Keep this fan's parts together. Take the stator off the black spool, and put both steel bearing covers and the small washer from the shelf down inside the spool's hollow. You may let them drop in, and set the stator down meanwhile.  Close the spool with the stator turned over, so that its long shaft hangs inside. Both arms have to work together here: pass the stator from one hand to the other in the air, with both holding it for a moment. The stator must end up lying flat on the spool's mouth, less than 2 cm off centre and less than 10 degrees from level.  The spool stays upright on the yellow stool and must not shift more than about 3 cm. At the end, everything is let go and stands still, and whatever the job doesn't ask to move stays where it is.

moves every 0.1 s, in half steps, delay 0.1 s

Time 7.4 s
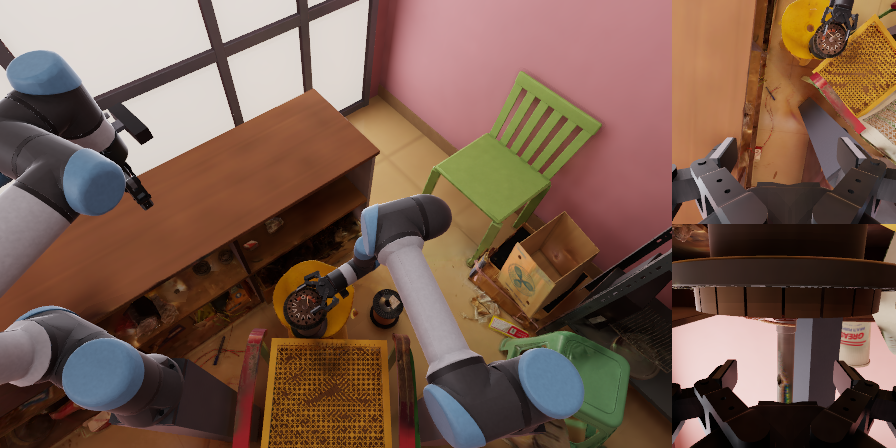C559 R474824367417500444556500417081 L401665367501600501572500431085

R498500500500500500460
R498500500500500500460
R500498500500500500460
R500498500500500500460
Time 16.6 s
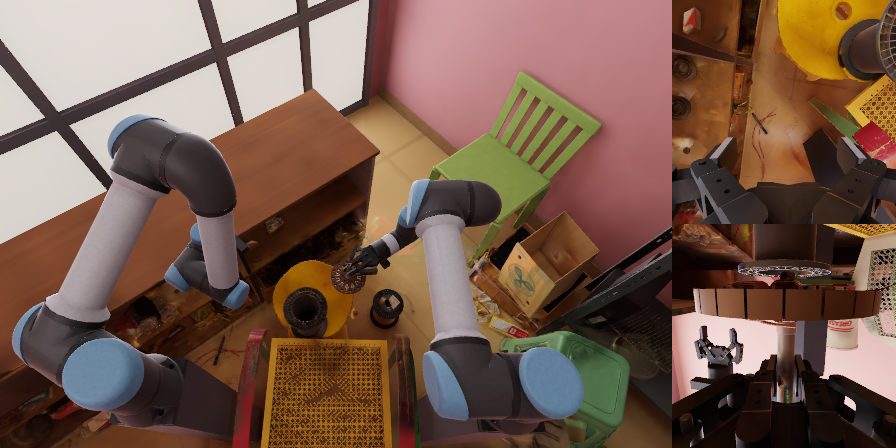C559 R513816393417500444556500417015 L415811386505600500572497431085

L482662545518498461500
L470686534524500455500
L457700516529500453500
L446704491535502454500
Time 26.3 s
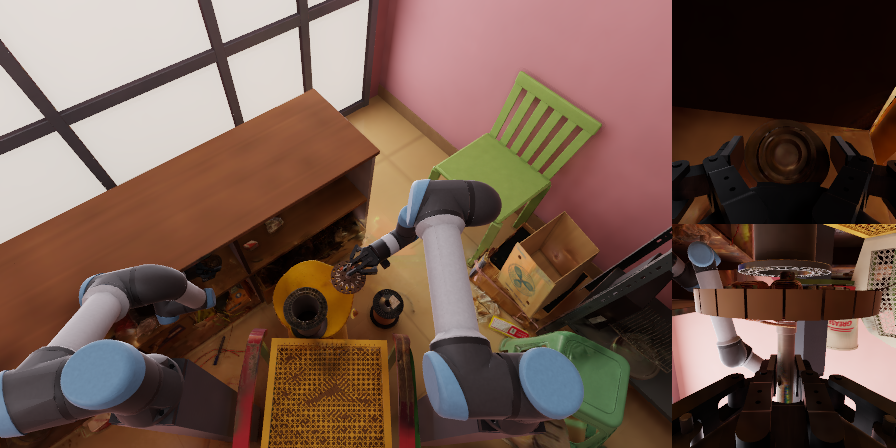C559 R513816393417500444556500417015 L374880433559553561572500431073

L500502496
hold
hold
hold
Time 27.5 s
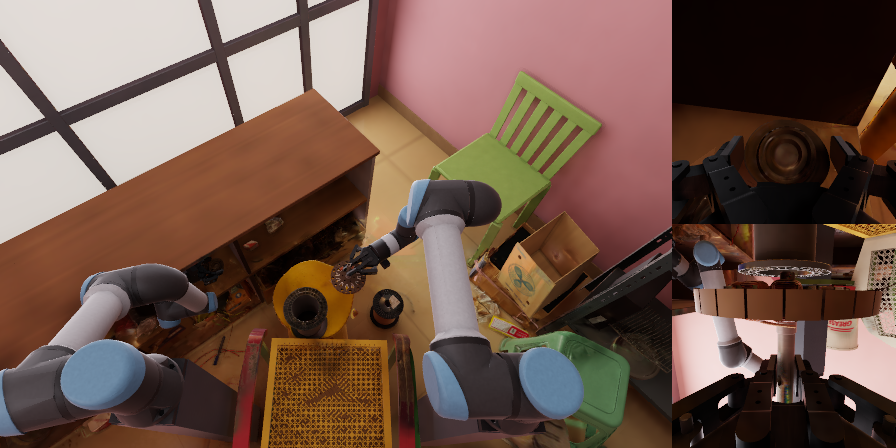C559 R513816393417500444556500417015 L377881429559554560572499431073

L593462405496496508490
L598444389496496508490
L597424377498496508490
L591404369498494508490
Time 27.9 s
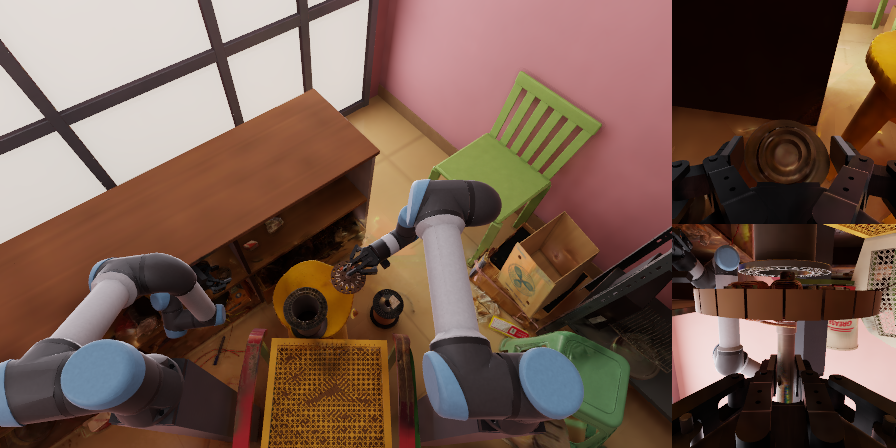C559 R513816393417500444556500417015 L388878417556557560573500432073

L583384364498494508490
L571366366500494506490
L561354371500494506490
L550346383500494504490
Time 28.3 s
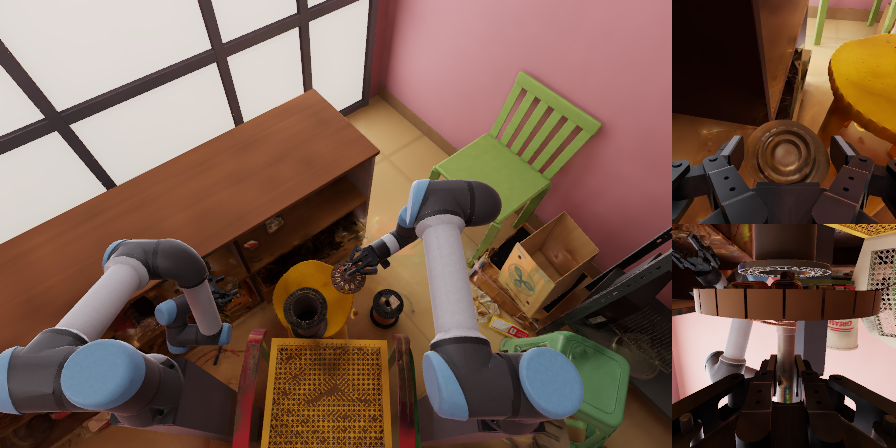C559 R513816393417500444556500417015 L398867400553560560575501433073

L539348398500494504490
L531358416502494502490
L522376433
L514406455
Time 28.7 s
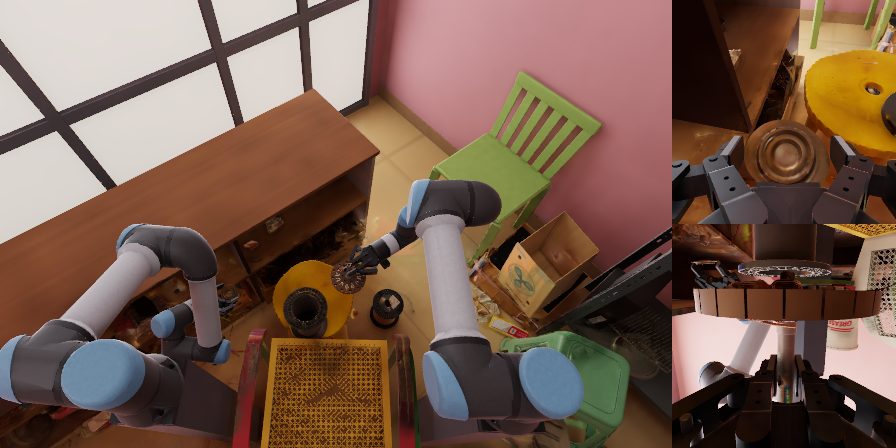C559 R513816393417500444556500417015 L403850387550561561576502435073

L509436472
L505460488
L504476496
L502486502
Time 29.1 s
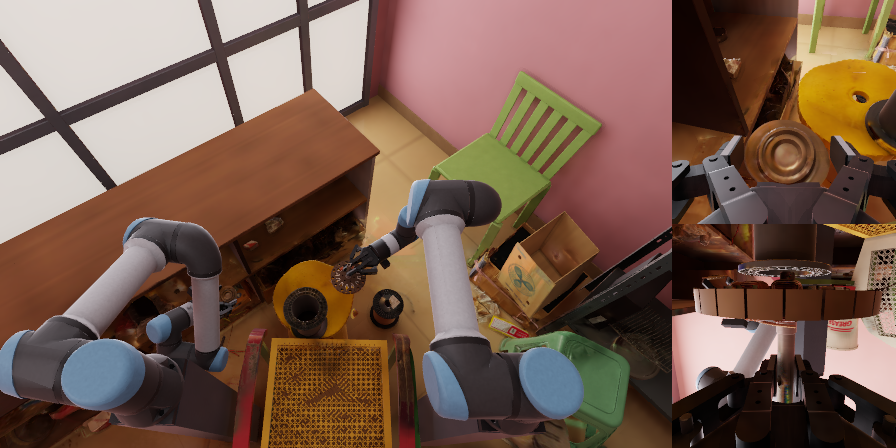C559 R513816393417500444556500417015 L405841382550561562577503436073

L502490504
L502494506
L502494506
L502496504
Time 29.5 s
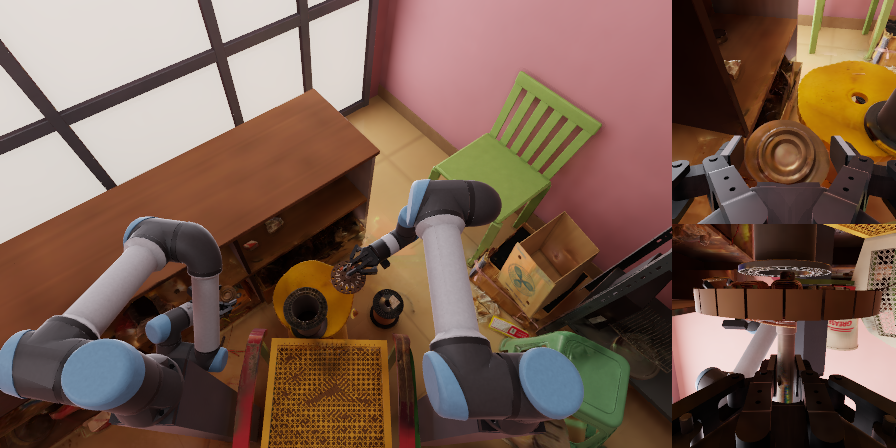C559 R513816393417500444556500417015 L405840382550561562577503436073

hold
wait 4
L510500503498502500490
L540498508496508502490
L587492517494518504490
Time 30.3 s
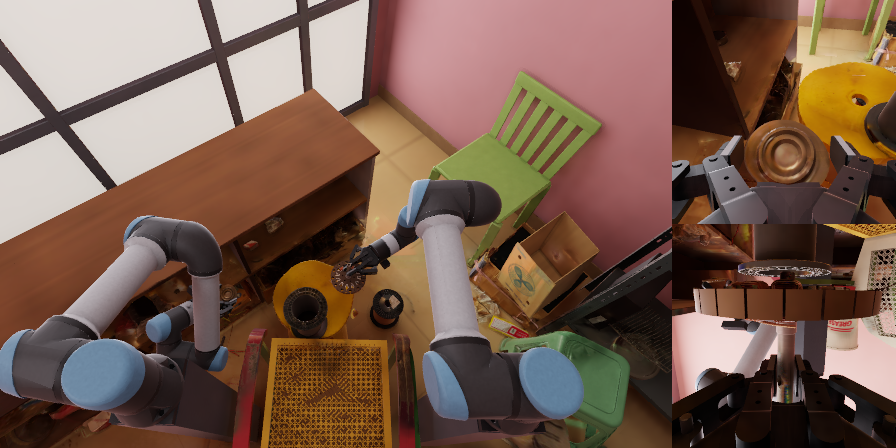C559 R513816393417500444556500417015 L405840382550560562577503436073

L641486520490530505490
L695480516488542507490
L742474501485552509490
L776470479485558511490
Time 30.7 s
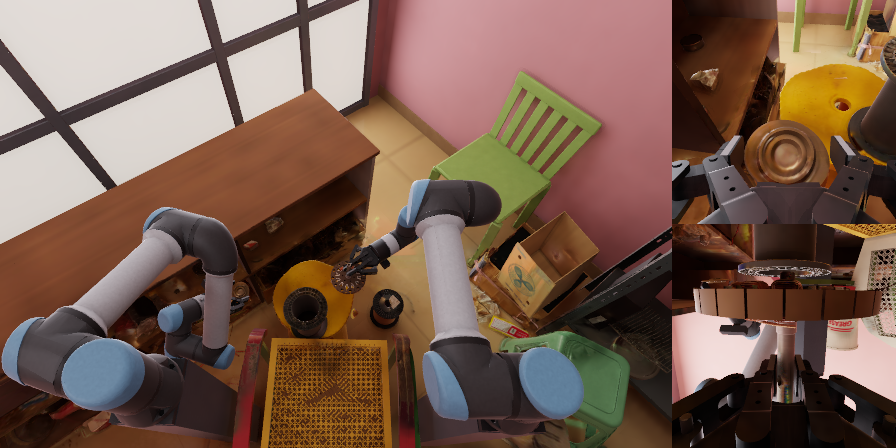C559 R513816393417500444556500417015 L420838385555563554569502428073

L720476474489546509490
L725472452489548511490
L720472432491546512490
L717470415493546514490
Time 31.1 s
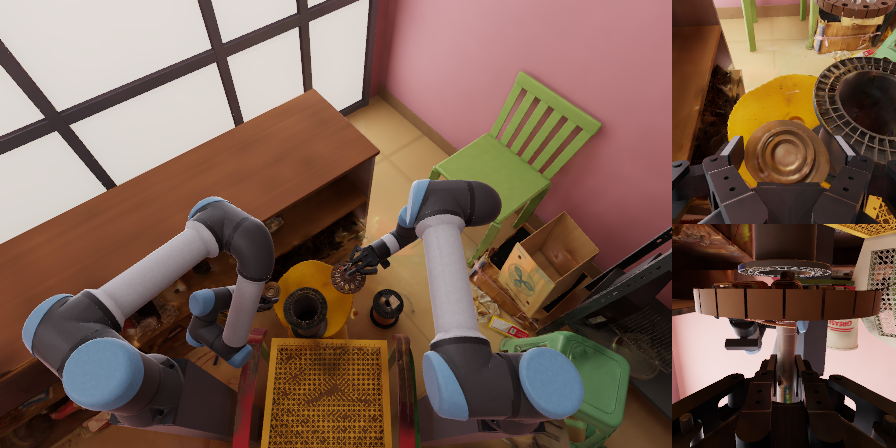C559 R513816393417500444556500417015 L449835382562568538552500415073

L697472410493542512490
L654478422495534510490
L601484443498524506490
L560490465498514504490
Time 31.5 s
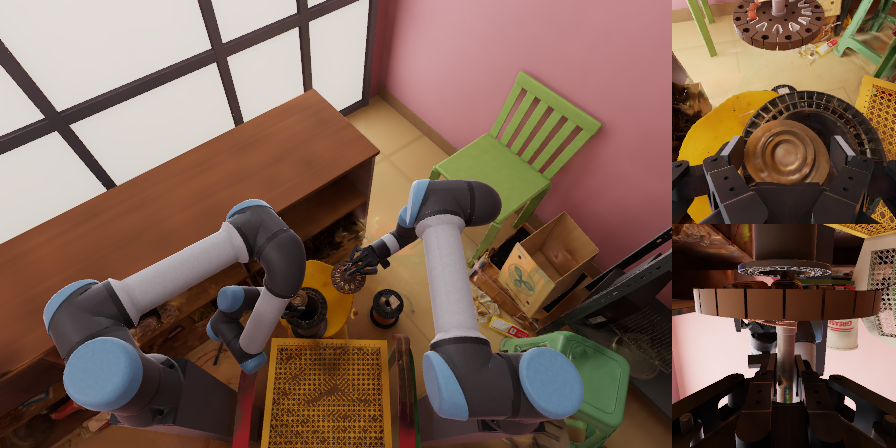C559 R513816393417500444556500417015 L473831373564572525537500407073

L529496482500508502490
L515498491
L506500496
hold
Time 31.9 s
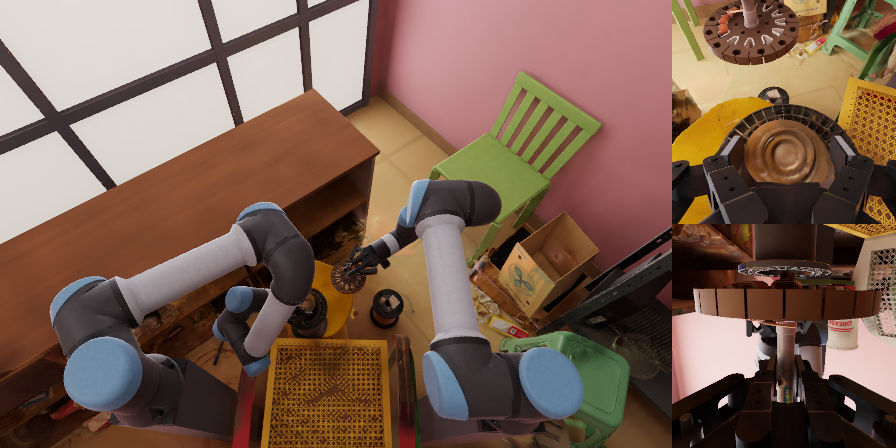C559 R513816393417500444556500417015 L478831369565573522532500405073

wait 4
L494500500
L488500497
L484500497
L486500497
L488502497
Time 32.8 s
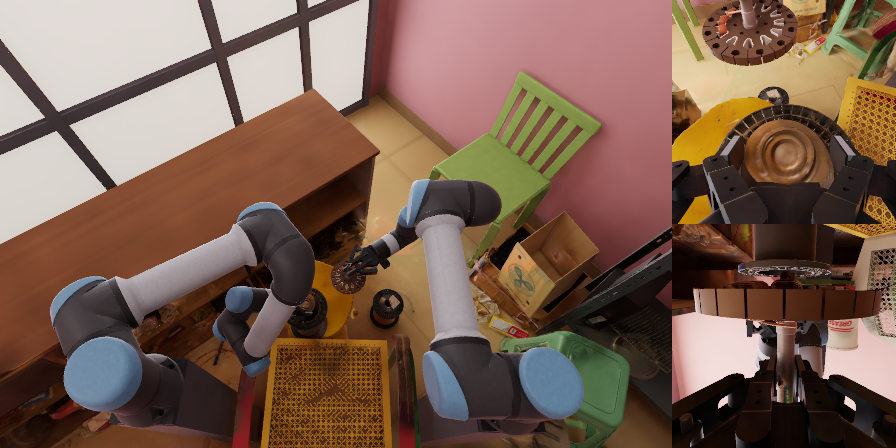C559 R513816393417500444556500417015 L478830369565573522532500405073

L490502495
L492504496
L492504496
L494504498
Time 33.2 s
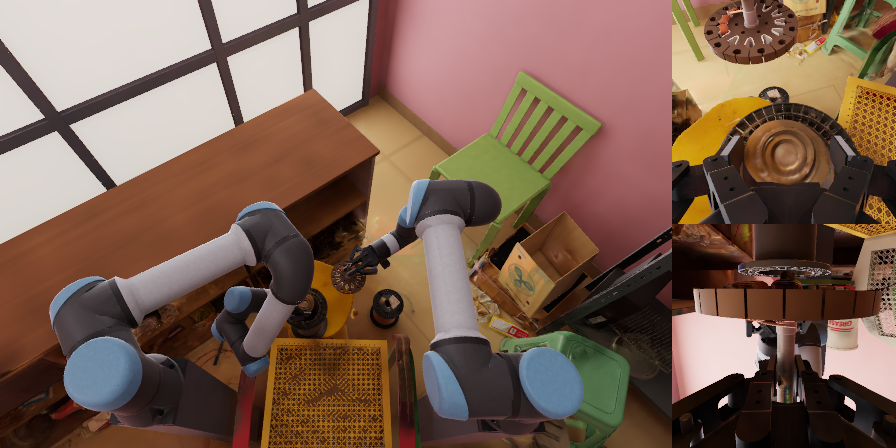C559 R513816393417500444556500417015 L477830369565573522532500405073

L496502498
hold
hold
hold
